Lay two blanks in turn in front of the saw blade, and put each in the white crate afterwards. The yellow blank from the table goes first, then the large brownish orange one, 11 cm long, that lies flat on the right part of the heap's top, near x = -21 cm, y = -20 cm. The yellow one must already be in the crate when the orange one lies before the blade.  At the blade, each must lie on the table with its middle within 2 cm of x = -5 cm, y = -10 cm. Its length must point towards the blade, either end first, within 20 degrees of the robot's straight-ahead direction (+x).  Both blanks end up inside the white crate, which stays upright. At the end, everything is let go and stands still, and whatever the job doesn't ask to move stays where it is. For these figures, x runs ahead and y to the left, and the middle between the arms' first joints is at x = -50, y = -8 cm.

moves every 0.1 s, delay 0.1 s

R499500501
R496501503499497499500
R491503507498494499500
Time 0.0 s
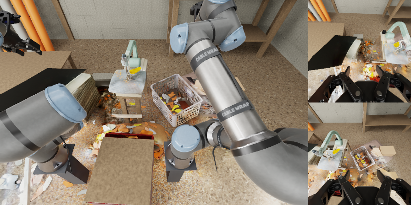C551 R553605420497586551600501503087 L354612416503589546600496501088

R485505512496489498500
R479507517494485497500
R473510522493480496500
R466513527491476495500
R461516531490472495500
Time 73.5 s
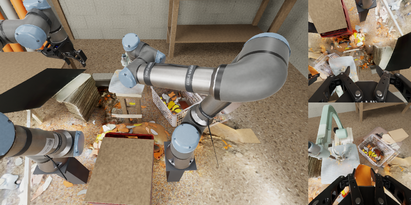C551 R490656433511590542597500475052 L403629415504598517403500524087

R557568575494527502490
R551559563495523502490
R571574571494527503490
R593590574493531504490
R579575559495525503490
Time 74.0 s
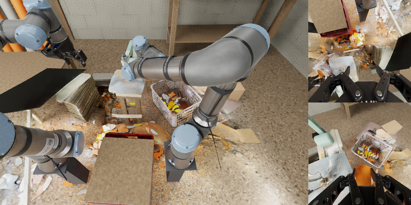C551 R504673451518592534588500453052 L403629415504598517403500524087

R601590559494529504490
R578568540496522503490
R598583538496525504490
R575563526497519503490
R593577523496522504490
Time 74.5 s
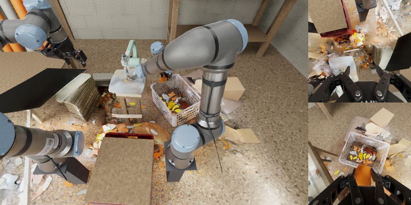C551 R530697467523595523572500431052 L403629415504598517403500524087

R601582517496523505490
R583567511497519504490
R580565505497518504490
R563551501498514503490
R544536499499510502490
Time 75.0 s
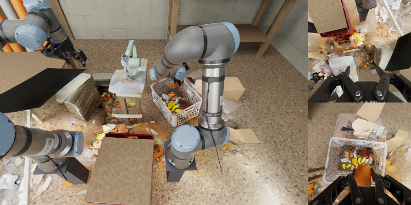C551 R556718472523596515556500417052 L403629415504598517403500524087

R528523499499506501490
R515513499500503501490
R508507499
R504504499
R502502499
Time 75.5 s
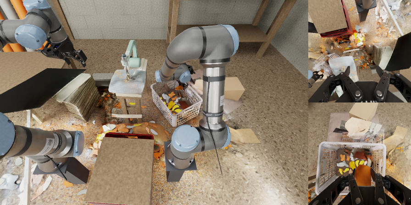C551 R565725472522597514551500414052 L403629415504598517403500524087

R501502499
R500501498
hold
hold
hold
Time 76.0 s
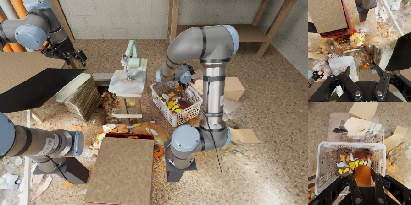C551 R565725472522597513551501414052 L403629415504598517403500524087

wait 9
R500505503
R500520509
R499543517
R498571524
R498598527
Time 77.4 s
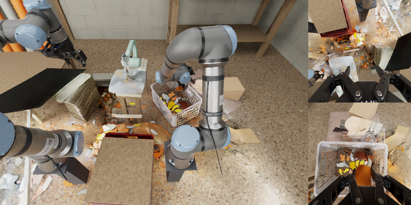C551 R565729474522597514551501414052 L403629415504598517403500524087

R498622526
R499601519
R500613513
R502621504
R503631497
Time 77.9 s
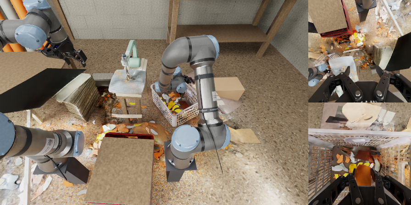C551 R564759481522597514551501414052 L403629415504598517403500524087

R503605494
R504600488
R504587485
R504571485
R503551488
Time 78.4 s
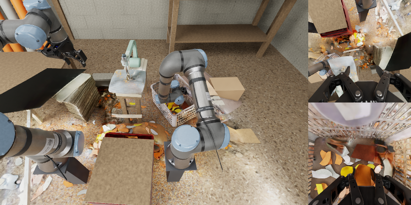C551 R565791480522597514551501414052 L403629415504598517403500524087

R503532492
R502518495
R501510497
R501505498
R501503499
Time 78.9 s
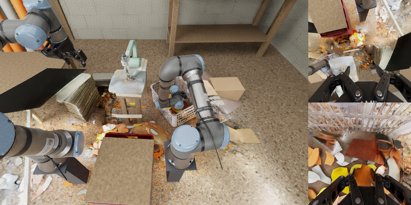C551 R566801477522597514551501414052 L403629415504598517403500524087

R500502499
R500502499
hold
hold
R501500499499500500520
R501500499499500500520
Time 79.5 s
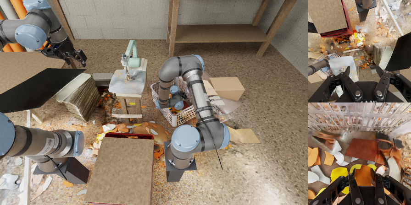C551 R566801477522597514551501414052 L403629415504598517403500524087

R501499499499500500520
R501498499500500500520
R500484499500500500518
R500470500
R499449499
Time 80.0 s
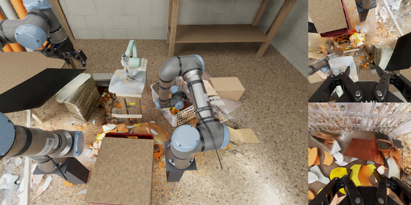C551 R566801477522597513551500414072 L403629415504598517403500524087

R498434497
R497422496
R496415494
R496411494
R496410493
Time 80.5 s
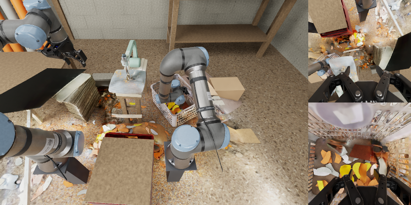C551 R565782476522597513551500414071 L403629415504598517403500524087

R496409492
R497430494
R497430494
R497429494
R496422493
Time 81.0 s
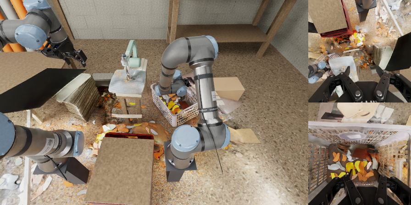C551 R564758475522597513551500414071 L403629415504598517403500524087

R497437494
R498455495
R499474496
R499486498
R499494499
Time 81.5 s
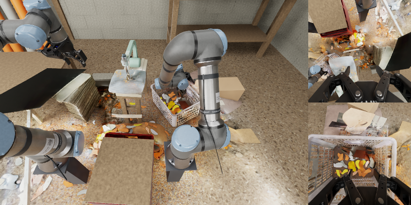C551 R563741474522597513551500414071 L403629415504598517403500524087

hold
R500503500
R500505500
R500505500
R500505500
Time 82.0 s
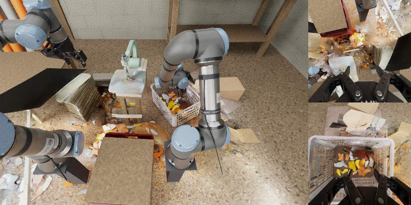C551 R563739473522597513551500414071 L403629415504598517403500524087

R500504500
R500502500
hold
hold
hold
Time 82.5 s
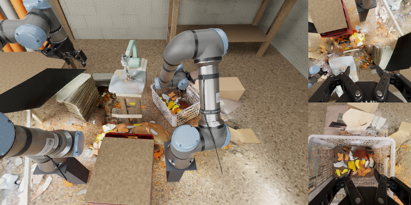C551 R563740473522597513551500414071 L403629415504598517403500524087

hold
hold
hold
hold
hold
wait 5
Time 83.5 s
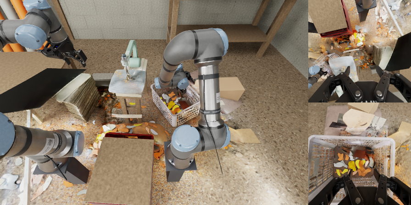C551 R563740473522597513551500414071 L403629415504598517403500524087

hold
hold
hold
hold
hold
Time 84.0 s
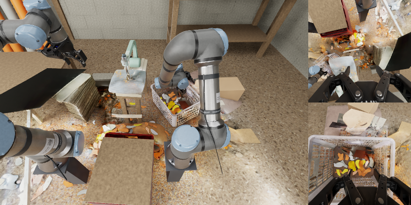C551 R563740473522597513551500414071 L403629415504598517403500524087

done
